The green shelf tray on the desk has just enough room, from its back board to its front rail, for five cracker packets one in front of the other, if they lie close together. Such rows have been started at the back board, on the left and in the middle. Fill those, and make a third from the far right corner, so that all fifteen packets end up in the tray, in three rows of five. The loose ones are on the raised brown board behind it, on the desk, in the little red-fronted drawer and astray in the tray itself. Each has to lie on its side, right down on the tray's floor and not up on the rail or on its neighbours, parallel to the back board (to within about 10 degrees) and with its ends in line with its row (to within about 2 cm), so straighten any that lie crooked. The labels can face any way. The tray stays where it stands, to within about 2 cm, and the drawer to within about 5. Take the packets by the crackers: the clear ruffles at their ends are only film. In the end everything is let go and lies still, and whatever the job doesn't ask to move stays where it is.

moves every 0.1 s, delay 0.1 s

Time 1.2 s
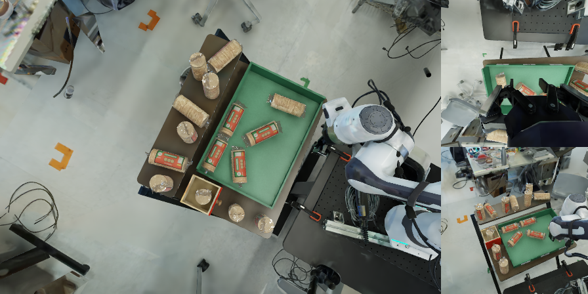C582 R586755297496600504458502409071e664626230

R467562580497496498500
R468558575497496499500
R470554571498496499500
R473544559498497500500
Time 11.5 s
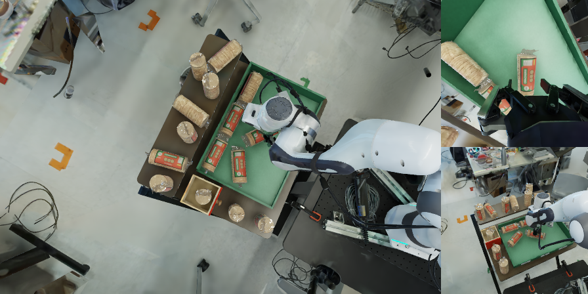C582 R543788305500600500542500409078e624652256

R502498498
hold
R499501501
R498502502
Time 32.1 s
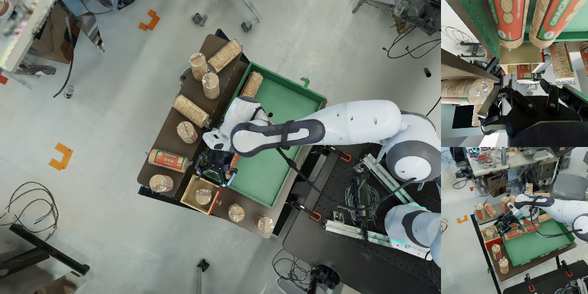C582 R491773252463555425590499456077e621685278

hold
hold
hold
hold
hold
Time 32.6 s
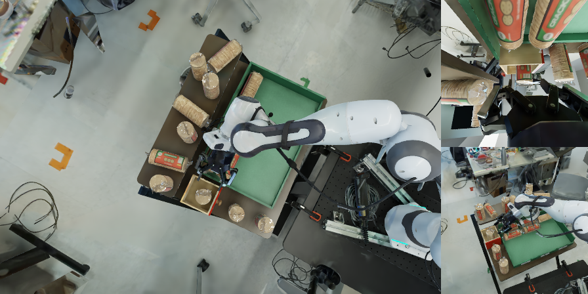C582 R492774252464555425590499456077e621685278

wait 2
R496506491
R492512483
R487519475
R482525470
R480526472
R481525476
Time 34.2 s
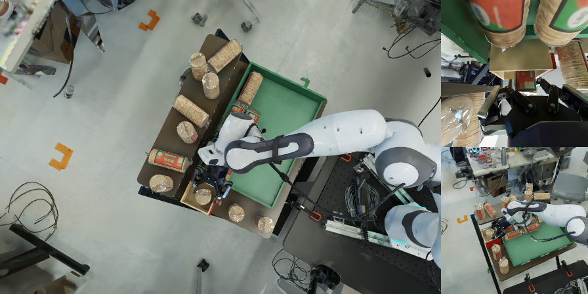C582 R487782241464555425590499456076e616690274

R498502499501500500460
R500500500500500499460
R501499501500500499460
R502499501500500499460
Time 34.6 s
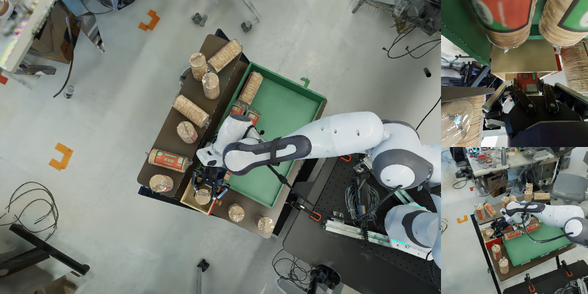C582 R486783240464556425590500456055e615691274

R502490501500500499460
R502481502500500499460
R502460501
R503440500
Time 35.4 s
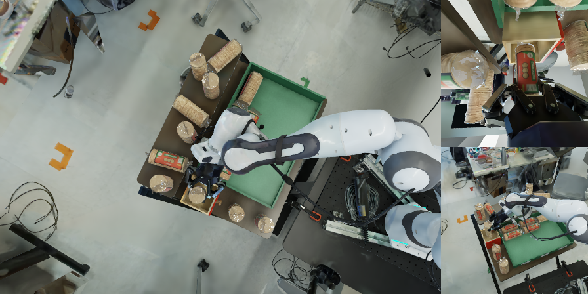C582 R482763242462556427589502455054e617681272

R546472515516498489490
R557496523522498486490
R566515532529498482490
R571524537533499481490
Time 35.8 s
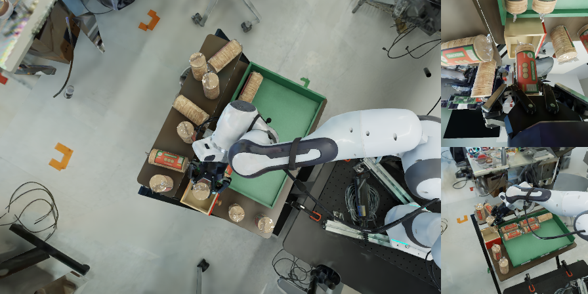C582 R488754248467569436590503456054e621668269

R572527540535500481490
R570526540537500481490
R570525541537500482490
R569524541537500482490
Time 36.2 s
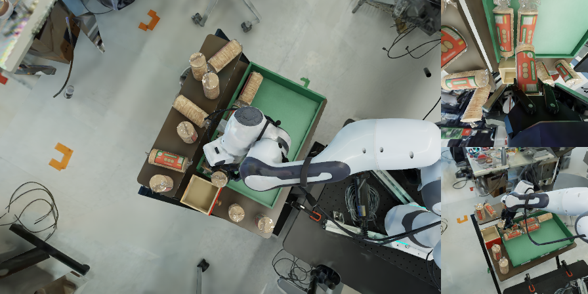C582 R505764261482591463591501459054e624657261

R569524541536501483490
R568524540536501484490
R568524540535500484490
R568524539534500484490
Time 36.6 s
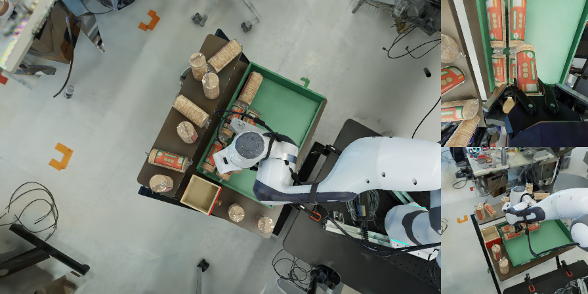C582 R520772276499600501592501460054e623650252

R566523537532500484490
R564522535531500485490
R555526531527501486490
R548530528524501487490
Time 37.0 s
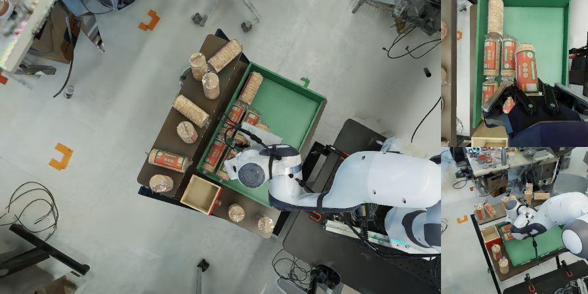C582 R533779287512594532592502461054e621649246

R531536520515502490490
R517542514509502493490
R508538509504502495490
R502532508502501497490
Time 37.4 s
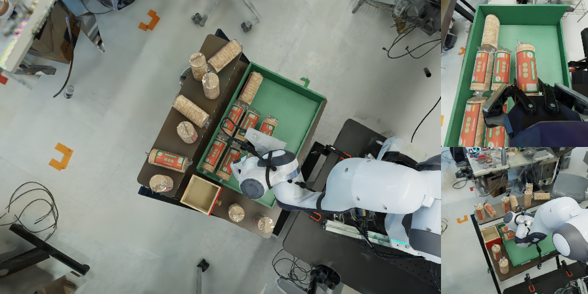C582 R542788295520584550592501462054e616653243

R498524506
R495518505
R494513503
R493511503
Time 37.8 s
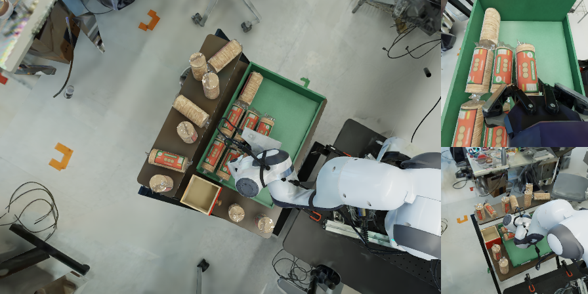C582 R540794297520583551592501461054e612659244

R495510502
R497510502500501497490
R502509501499501497490
R503509500499501497490
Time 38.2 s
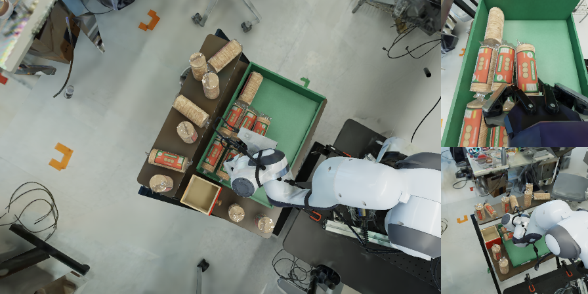C582 R537795297520583552592502461054e610661244

R503509500498501498490
R503509500498501498490
R503509500
R503509500
R503509500498501498490
R503509500498501498490
R504511499498501498490
R505512499498501498490
R505512499
R504511499
R504511499
R504510499
R504510499
R504510499
R504510499
R504510499
R504510499
R504510499
R504510499
R504510499
R506512498
R508514497
R509514497
R509514497
R508512497
R507510498
R507510498
R507510498
R507510498
R507510498
R507510498
R506510498
R506510498
R506509498
R506509498
R506509498
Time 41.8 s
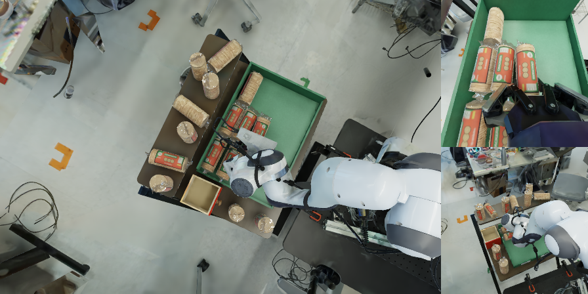C582 R537795297521582553592501461054e610661244

R505508498
R504507499
R503504499
R503500499
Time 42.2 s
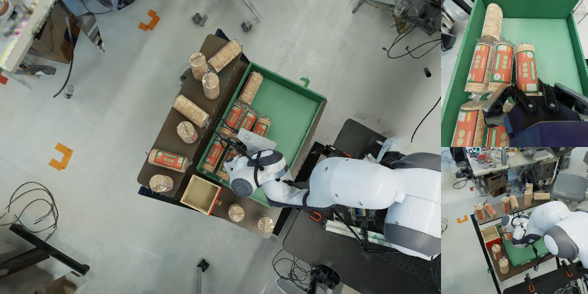C582 R538798297522582552592500461054e609663244

R503498499
R503498499
R503498499
R503498499
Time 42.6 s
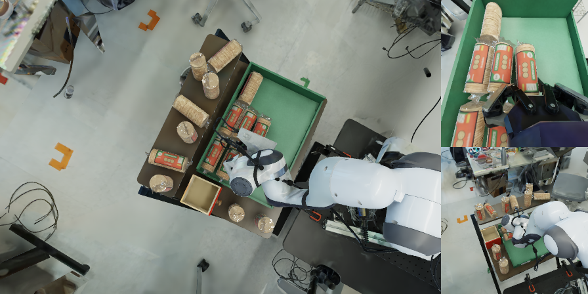C582 R538798297522583552592500460054e609663244

R504498498499500499514
R505498498500500500508
R505490498500500500508
R503481498
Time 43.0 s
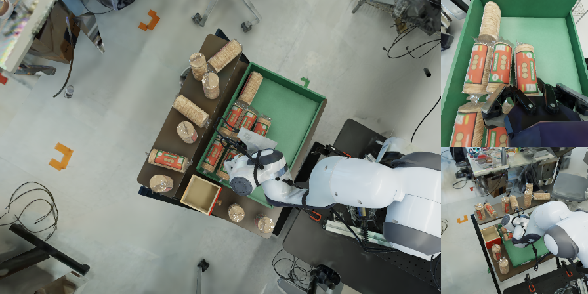C582 R538798297523583551592499460061e609662245

R499465493497499501500
R498452488493499502500
R494452474483498504500
R493458463475497506500
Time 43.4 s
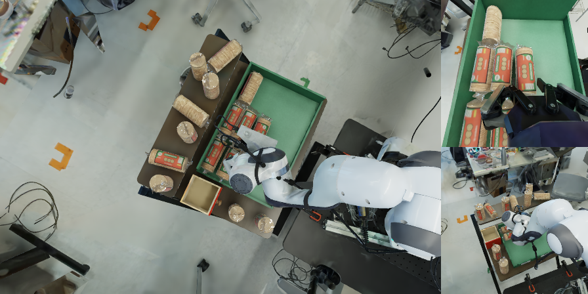C582 R537793297522585548592499460062e611660245

R493471453468496508521
R492481449465496510521
R489489447463495512519
R487493447463495513510
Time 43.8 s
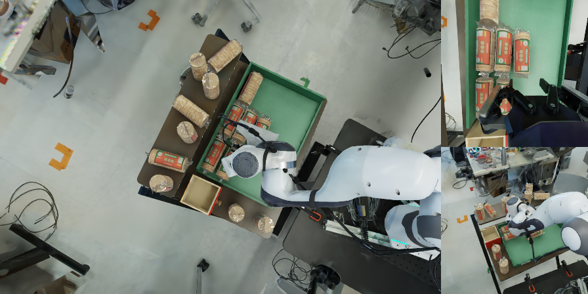C582 R533782283515598516593492464078e620652250

R486494447463495513500
R484495447463495514500
R482496446463496514500
R482498446462496514500
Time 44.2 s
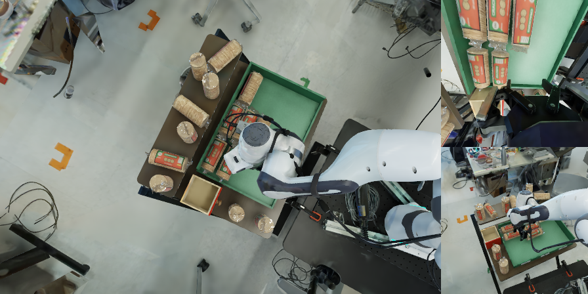C582 R529778267502597477595491471084e626652258

R482500446462496513500
R481499448463496513500
R480499454466497513500
R480499459469498512500
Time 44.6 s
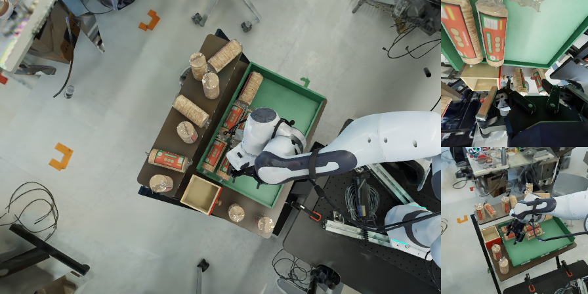C582 R525776253493584446597494477084e630656267

R483500467474498510500
R486501472479498507500
R489502479484498505500
R491502482487499504500
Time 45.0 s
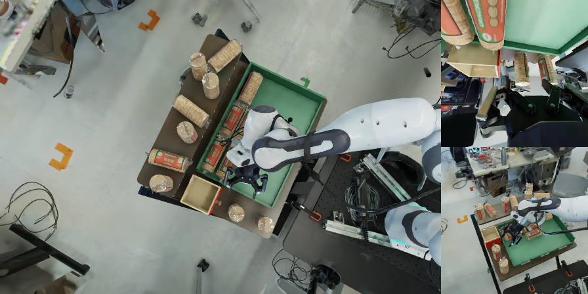C582 R521774242485563424598499480084e631667277

R494503488492499502500
R497503492495499501500
R499504495
R500504496
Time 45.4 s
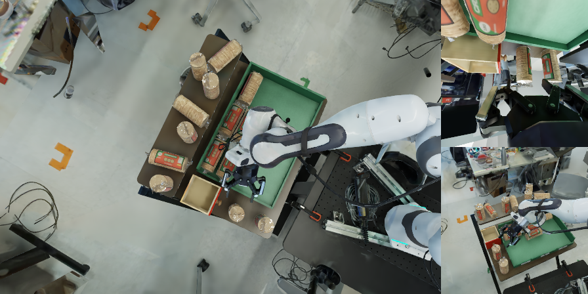C582 R519774239483557419598501480084e631671280

R501504496
R501505496
R501505497
R500505498
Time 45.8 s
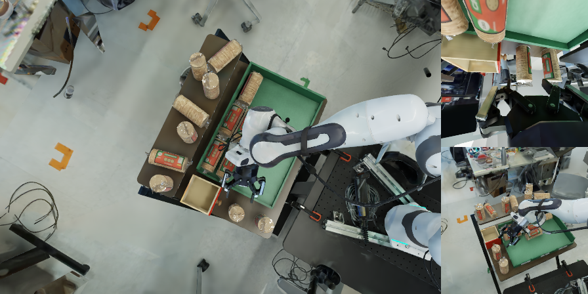C582 R519774239484556419598501481084e631672280

R499504499
R499502500
hold
hold
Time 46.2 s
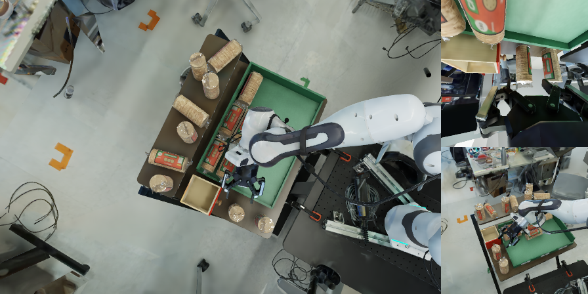C582 R519775238484555418598500481084e630673280

hold
R502502501
R502502501
R503502502
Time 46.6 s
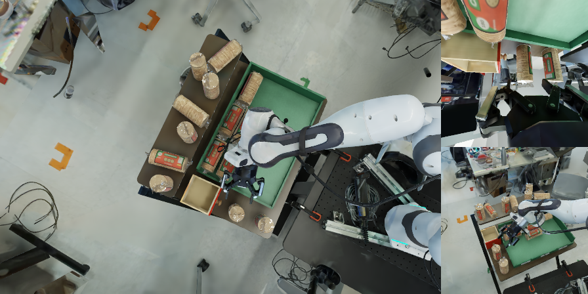C582 R519774238484555418598500481084e630673280

R502501502
R502501501
hold
hold
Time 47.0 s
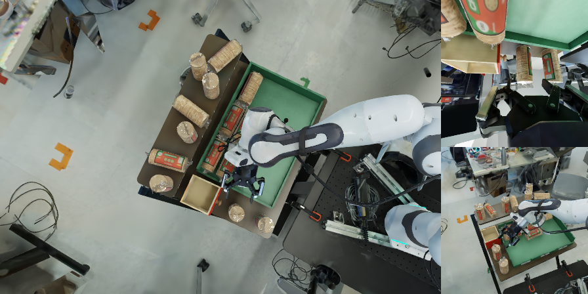C582 R519775238484555418598500481084e630673280

hold
R500506491
R498512482
R496519472
R493525466
R492525467
R492523472
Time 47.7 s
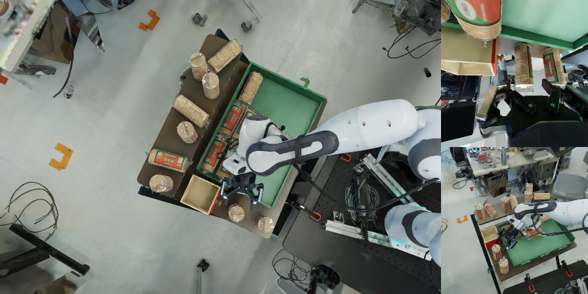C582 R519779231487556418599499484084e627674278

R494516483499503500500
R495510492499503500500
R496506498499504501500
R495504500499504501500
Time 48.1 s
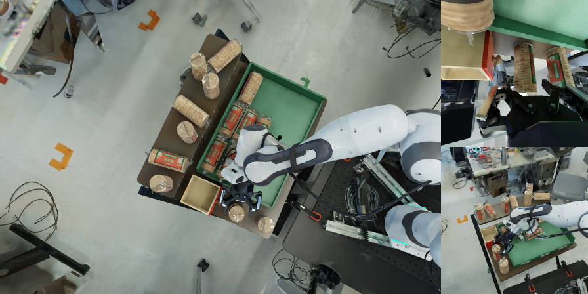C582 R518783226488556418599499484084e624676277

R495503499499504501500
R496503498499503501500
R497502498499503501460
R498501497498502500460
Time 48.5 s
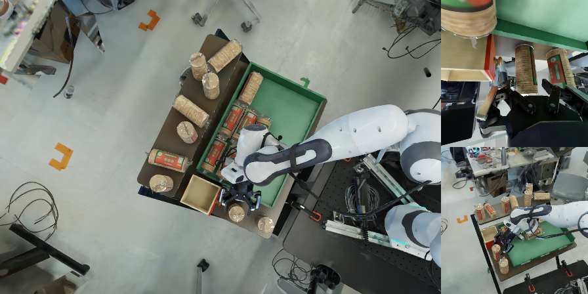C582 R517784226486557419599499483082e624676277

R499499497498502500460
R499497497498501500460
R499496498499501501460
R499497499499501501460
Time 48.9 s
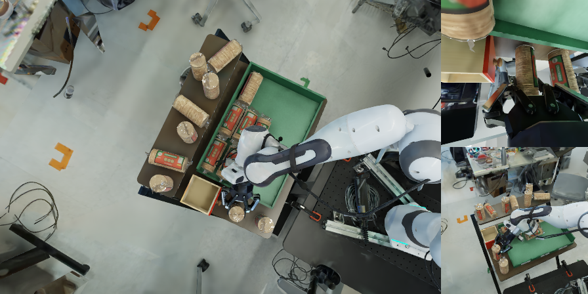C582 R517785226485556419598499482055e624677278

R500487500499500500460
R500477500499500500460
R501460501
R504446502502499499490
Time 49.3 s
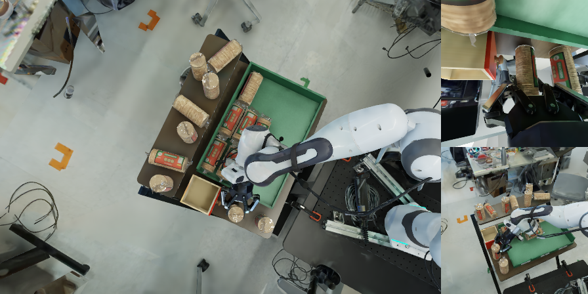C582 R516782225483555418598500480054e626676278

R514449512509498496490
R524458520515498493490
R537479534525499488490
R546497544533499485490
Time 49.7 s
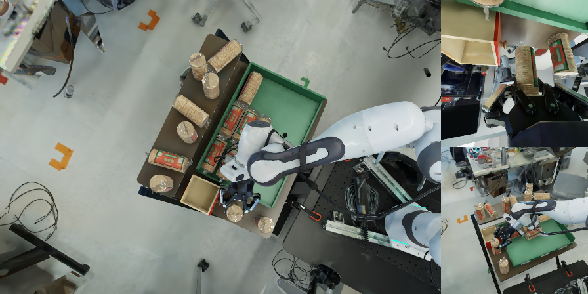C582 R515769228482559421598500478054e629668276

R553510555541499482490
R553516561545501482490
R551515563547502483490
R549512564547502485490
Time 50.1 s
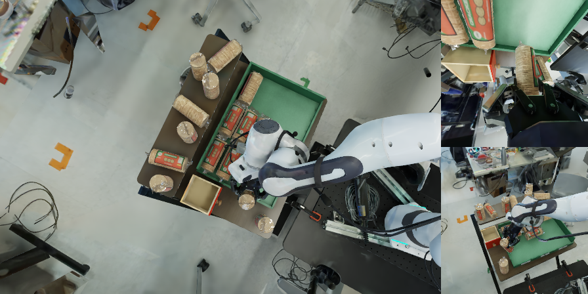C582 R526772240491580440597493477054e632655268

R548508564547502486490
R547506565547503487490
R546505565547503488490
R544504564546503489490
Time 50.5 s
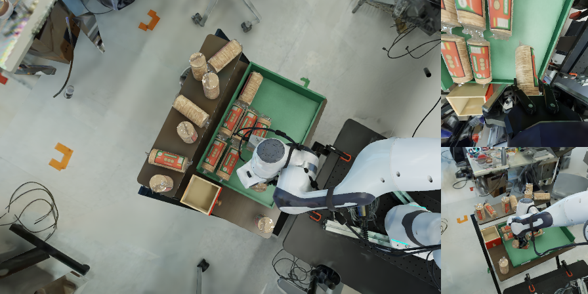C582 R540779257505598480595489471054e632645254

R541502562544503490490
R538501560543503492490
R531505556539503493490
R526509553535503494490
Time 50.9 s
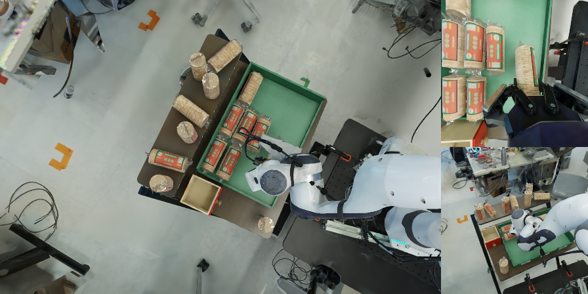C582 R554785276517595526593493463054e628643245

R511515542526502495490
R498523534518501497490
R489521526512500498490
R484517523509500499490
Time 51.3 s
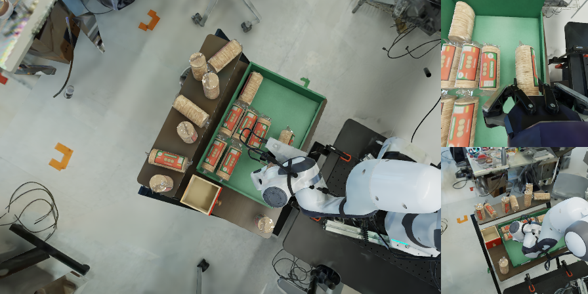C582 R560792284522587545592497460054e623646243

R482509521507499499490
R483503519507499500490
R481499519507499500490
R480498519507498500490
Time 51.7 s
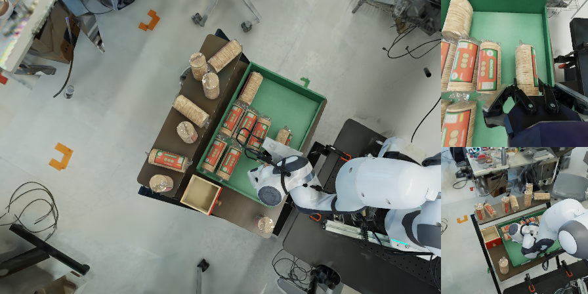C582 R559797286523586546591497459054e619650245

R477497519506498500490
R475496519506498499490
R476496518506498499490
R478496517505498499490
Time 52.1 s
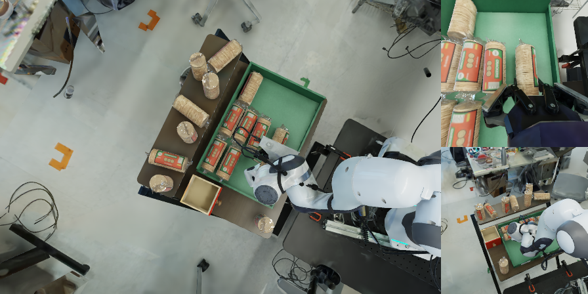C582 R555798288522585547591499459054e618652245

R482496514505498498490
R486496513505498498490
R489496512504498498490
R490496511504498498490
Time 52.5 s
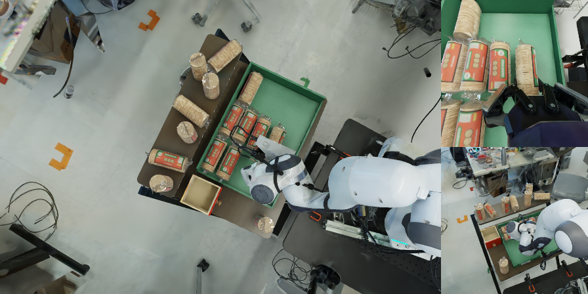C582 R553798289522585548591499459054e616654245

R490496511504498498490
R490496511504498498490
R492496511504498498490
R494496509503499499490
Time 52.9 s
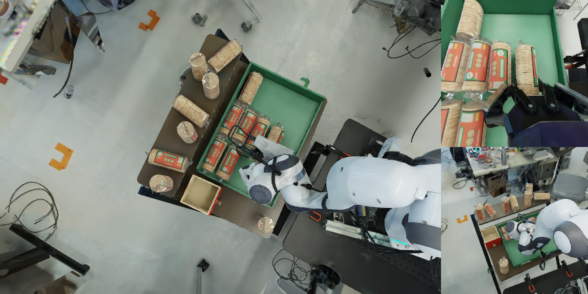C582 R551798290522584549592499460054e616654245

R497497506
R499497504
R501497503
R501497502
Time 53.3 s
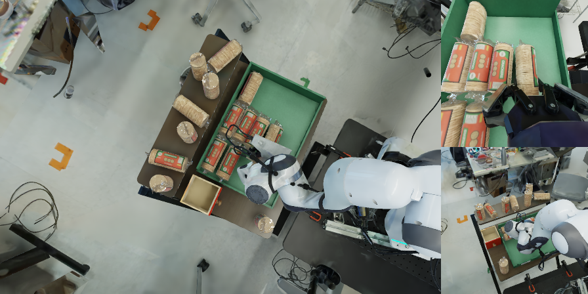C582 R550797291523583551592499460054e614656245

R501498501
R501498500
R501498500
R501498500
R501498500
R501498500
R501498500
R501498500
R501498499
R501498499
R501498499
R501498499
R501498499
R503498499500500500514
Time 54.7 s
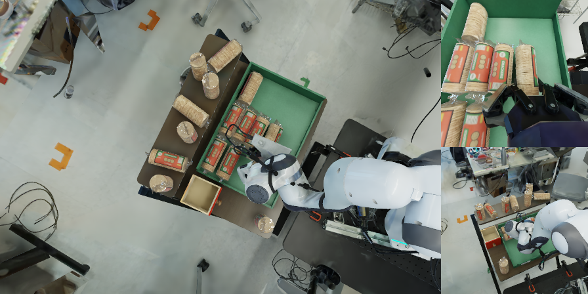C582 R550797292523583551592499460054e614655245

R504499498500500500508
R504491498500500500508
R502483498
R500469493496500502500
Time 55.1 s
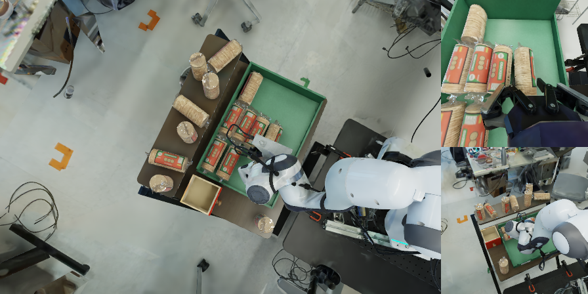C582 R551796292523583552592499460062e616654244

R500459487492499502500
R500462471481499504500
R503469456472498505500
R503482444464497507522
